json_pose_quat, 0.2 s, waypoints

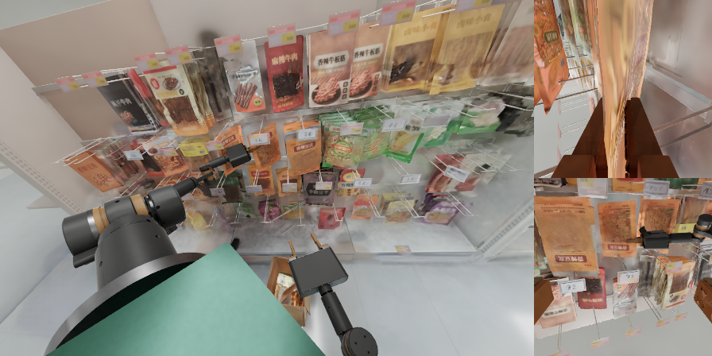R 378 270 799, 45 89 5, -89 45 -1, 72. L 583 729 909, 92 -39 8, 39 92 0, 4. Base. Head 49 43. Camera 126 40 1356, 45 64 -62, 73 -66 -16
{"right": {"position": [0.378, 0.270, 0.799], "rotation": [0.618, -0.362, 0.587, 0.376], "gripper": 0.072}, "left": {"position": [0.583, 0.729, 0.909], "rotation": [0.720, 0.136, 0.664, -0.148], "gripper": 0.004}, "base": [0.000, 0.000, 0.000], "head": [0.851, 0.751]}

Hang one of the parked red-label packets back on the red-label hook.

{"left": {"position": [0.591, 0.735, 0.908], "rotation": [0.726, 0.123, 0.665, -0.126], "gripper": 0.001}, "head": [0.849, 0.752]}
